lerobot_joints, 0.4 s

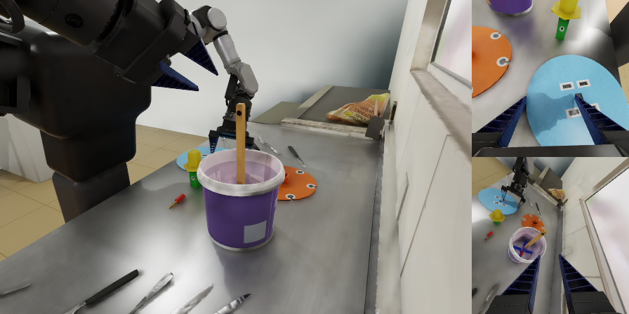R joints -105 -94 77 -99 26 -55 -8, 421 -113 361, 22 84 -50, 77 16 61, 40. L joints 63 116 17 -106 -5 -44 39, 221 310 16, 9 -70 -71, -97 -21 9, 103. Camera 666 -477 424, -42 81 -41, 89 46 0
{"right_j1.pos": -105.1, "right_j2.pos": -94.1, "right_j3.pos": 77.1, "right_j4.pos": -99.1, "right_j5.pos": 26.4, "right_j6.pos": -54.9, "right_j7.pos": -7.6, "right_grip.pos": 38, "left_j1.pos": 63.1, "left_j2.pos": 115.8, "left_j3.pos": 17.1, "left_j4.pos": -106.4, "left_j5.pos": -4.7, "left_j6.pos": -44.3, "left_j7.pos": 39.4, "left_grip.pos": 99}

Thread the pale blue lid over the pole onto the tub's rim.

{"right_j1.pos": -105.1, "right_j2.pos": -94.1, "right_j3.pos": 77.1, "right_j4.pos": -99.1, "right_j5.pos": 26.4, "right_j6.pos": -54.9, "right_j7.pos": -7.6, "right_grip.pos": 39, "left_j1.pos": 59.0, "left_j2.pos": 109.5, "left_j3.pos": 15.3, "left_j4.pos": -109.7, "left_j5.pos": -13.9, "left_j6.pos": -43.7, "left_j7.pos": 33.5, "left_grip.pos": 100}
